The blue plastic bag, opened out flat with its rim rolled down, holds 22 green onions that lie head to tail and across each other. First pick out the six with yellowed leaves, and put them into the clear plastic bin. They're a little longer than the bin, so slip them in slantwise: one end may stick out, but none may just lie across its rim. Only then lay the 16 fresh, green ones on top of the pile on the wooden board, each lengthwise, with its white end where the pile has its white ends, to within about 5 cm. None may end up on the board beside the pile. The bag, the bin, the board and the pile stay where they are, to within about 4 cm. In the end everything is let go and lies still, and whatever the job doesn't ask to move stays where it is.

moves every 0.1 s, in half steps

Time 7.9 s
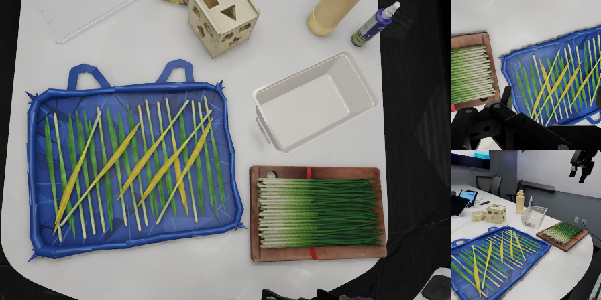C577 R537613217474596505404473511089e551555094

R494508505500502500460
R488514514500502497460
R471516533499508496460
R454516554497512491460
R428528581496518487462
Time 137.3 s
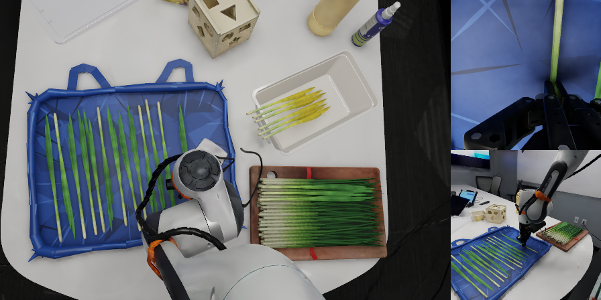C577 R506713264500600501402500482006e533560191

R507358493499506499495
R516320485496510498495
R535298476496528498495
R552290468497546500495
R578318457497570500495
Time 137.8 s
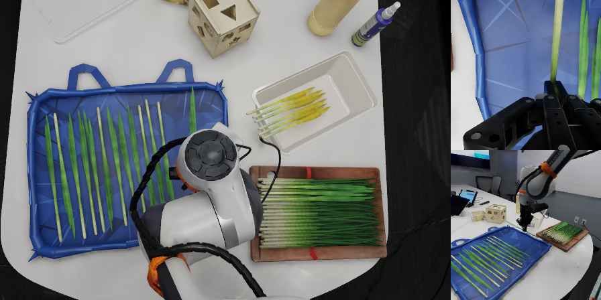C577 R510684267501600501400501495006e539549176

R594348448497588503495
R607396441497602503495
R612432441496608504495
R614466443496612504495
R615486444496612504495
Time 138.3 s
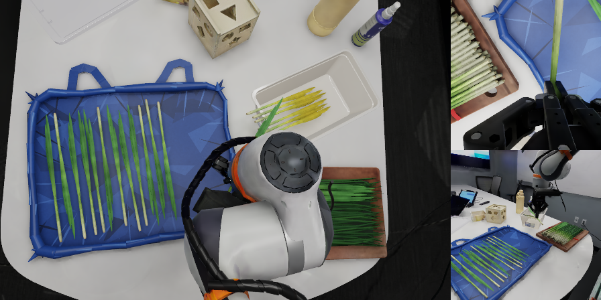C577 R531669262501600501416500555006e547542160

R621506445497610503495
R626518448497608503495
R635534451499602501495
R642548455501596501495
R644566458501582501495
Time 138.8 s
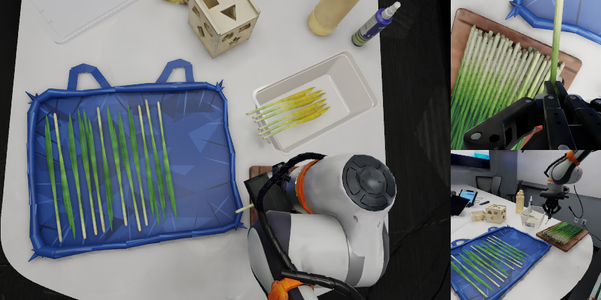C577 R558675254500600499466501594006e551542158

R644582461501572501495
R621596469501556501495
R598604476501544501495
R557602488501528501495
R527598497500518503495
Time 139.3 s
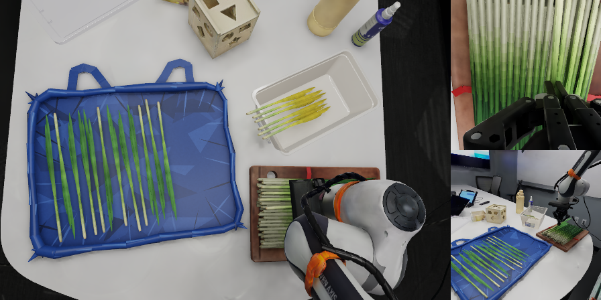C577 R580692248500600500495500600006e555545168

R506578503500508503495
R498560507
R494532511
R492512515
R492498515
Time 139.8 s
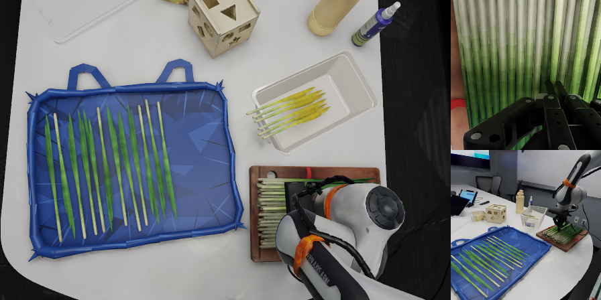C577 R581702247501600499498501600006e555549177

R492494515
R493492512
R493494512
R493494510
R497496506
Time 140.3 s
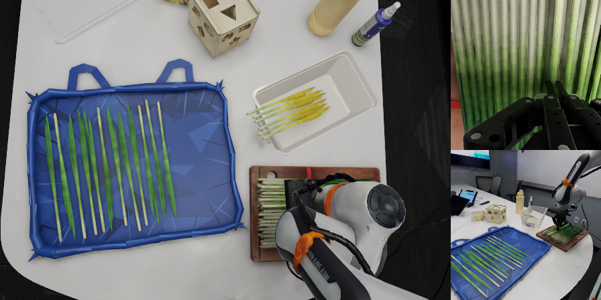C577 R580702249500600500498500600006e555549177

hold
hold
hold
hold
hold
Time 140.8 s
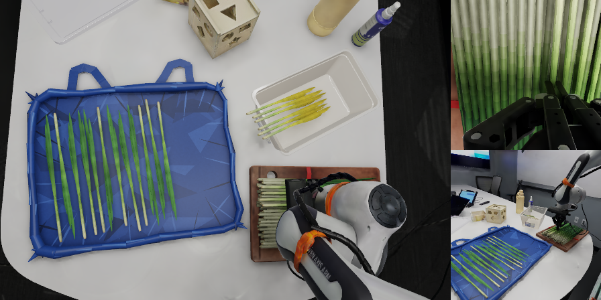C577 R581701249499600500498500600006e555549177

R497500497
R497500497
hold
hold
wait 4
R500498500500502500515
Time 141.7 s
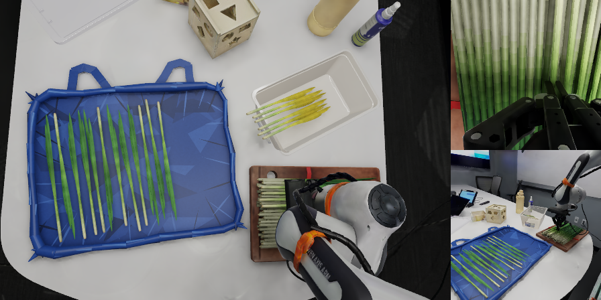C577 R580702249499600500498500600006e555549177

R500498500500502500515
R500486500500502500514
R500476500500502500512
R494450503501496499500
R489426505501492499500
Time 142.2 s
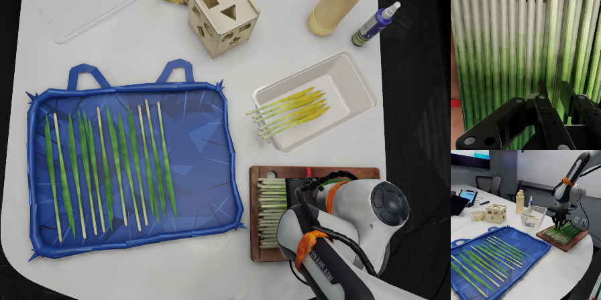C577 R580699249498600499496500600021e555548175

R470422512500478497500
R451424518500466497500
R423432531500446497500
R400438542501428499500
R384448551501416499500
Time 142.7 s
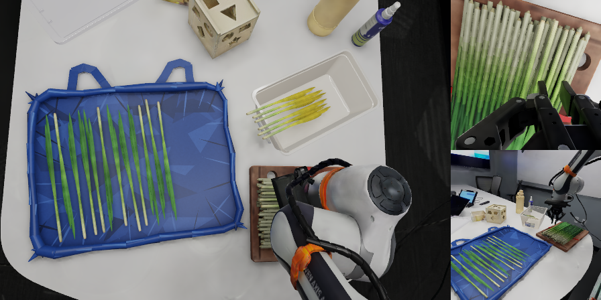C577 R568686255498600500469500595021e552544167

R376454555500408497500
R375474560500406497500
R372490562500404497500
R368514569500410497500
R362536575499416496500
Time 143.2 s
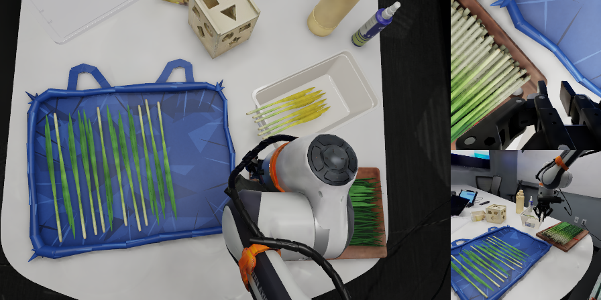C577 R542680265498600500422498562021e547545169

R356552583499422496500
R351562587499426496500
R351566590499430496500
R353568591499432496500
R351570593499434496500
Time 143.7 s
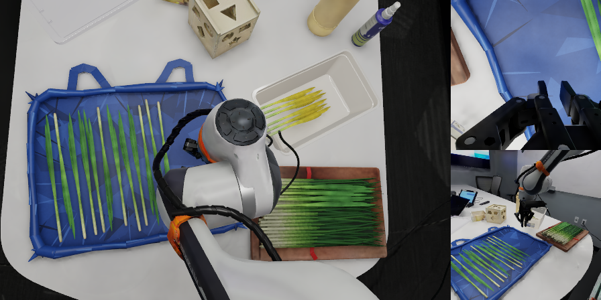C577 R513687278498600500402498522021e539553184

R351570596500434494500
R360572590500440494500
R371574585500444494500
R404590568499458496500
R435606553499470496500
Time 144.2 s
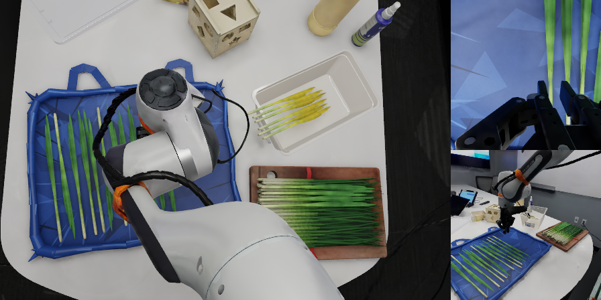C577 R489697290498600499401498489021e531566198

R468602536502482496500
R488592525502488496500
R494564520503492497500
R495540518506494497500
R497524517506496497500
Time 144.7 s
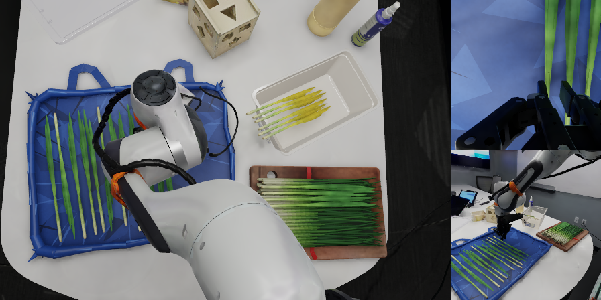C577 R486708292499600496401498484021e529575205

R497516514506496497500
R497516511506496497500
R500518508506496497500
R498520507506498497500
R498516504
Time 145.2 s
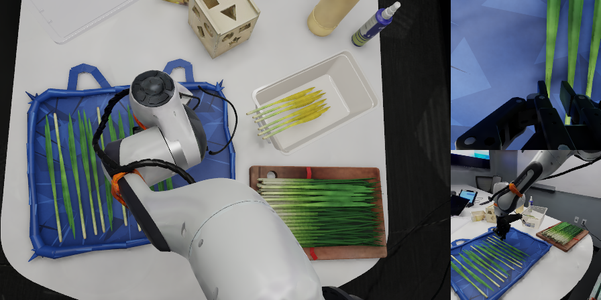C577 R486709293499600498402499482021e528576206

R500510503
hold
R503496503
R501494501
R501494499
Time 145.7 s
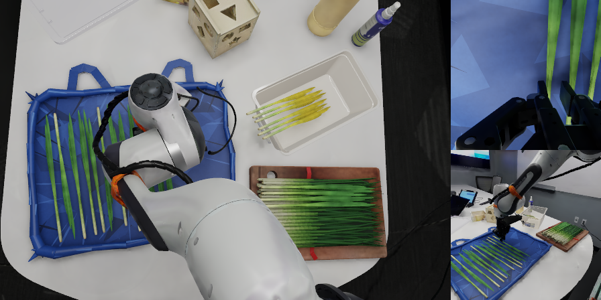C577 R486710294500600499402500482021e527577206

R501496499
R500496497
R500496497
R500496497
R500496497
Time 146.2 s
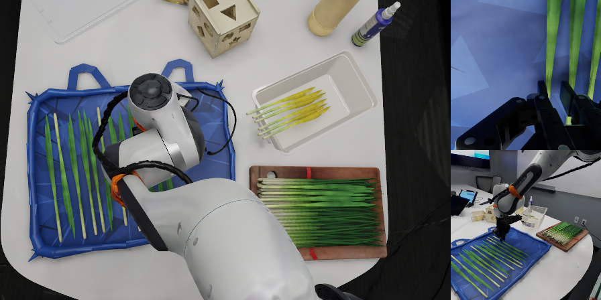C577 R486710294500600499401500483021e527577206

R503496497
R503496497
R503498497
R502498496
R502500496
R502500496
R502500496
R503506497
R504510502
R504516502
R503522500
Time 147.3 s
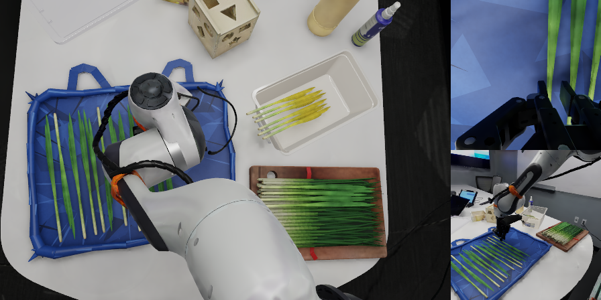C577 R486710294500600500401500483021e527577206

R500524500
R500526500
R499528501
R499528501
R498526504
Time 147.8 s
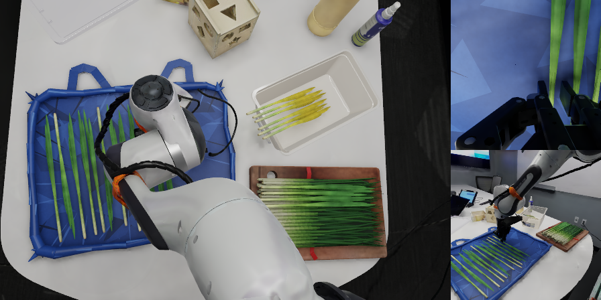C577 R487712293501600498401501483021e527578206

R497522506
R497518508
R497516508
R495516510
R496514507
